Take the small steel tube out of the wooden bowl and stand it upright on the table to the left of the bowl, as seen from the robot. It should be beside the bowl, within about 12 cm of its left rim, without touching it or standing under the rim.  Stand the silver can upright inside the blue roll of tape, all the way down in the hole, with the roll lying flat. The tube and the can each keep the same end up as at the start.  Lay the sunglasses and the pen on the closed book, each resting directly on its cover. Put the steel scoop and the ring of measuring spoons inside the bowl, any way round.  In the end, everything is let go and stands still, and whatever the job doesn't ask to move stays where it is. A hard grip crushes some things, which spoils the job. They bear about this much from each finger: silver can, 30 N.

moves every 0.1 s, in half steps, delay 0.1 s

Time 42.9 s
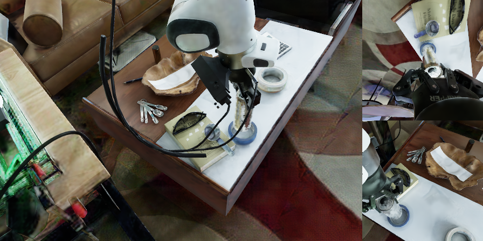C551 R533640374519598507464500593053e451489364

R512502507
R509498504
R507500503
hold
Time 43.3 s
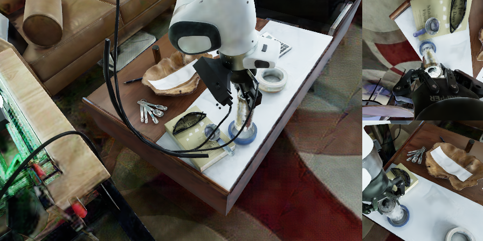C551 R534640375520598508464500593053e452490364

hold
hold
hold
hold
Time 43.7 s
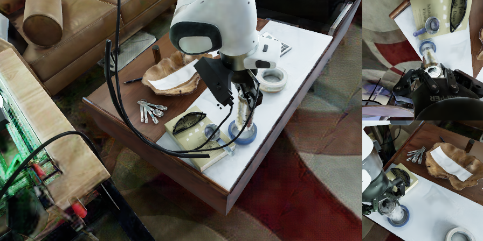C551 R534641375519598508464500593053e452491364

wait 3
R498510500
R496522501
R498536500
R500544500
R504546499
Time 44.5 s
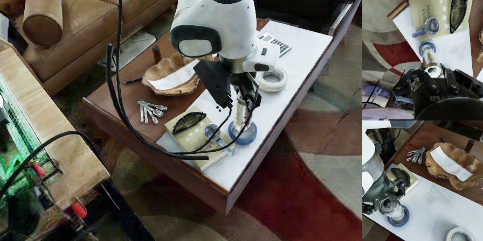C551 R533644375518598508464499593053e452493363

R506542499
R508534500
R510528500
R510516500
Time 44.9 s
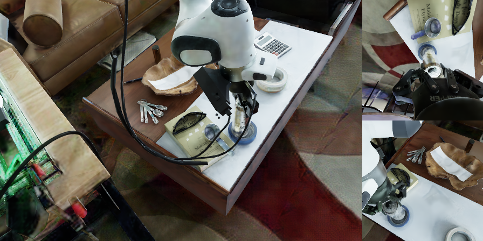C551 R532650375517598509464498593053e453498363

R510508500
R510502500
R508500498
R508500498499500494529
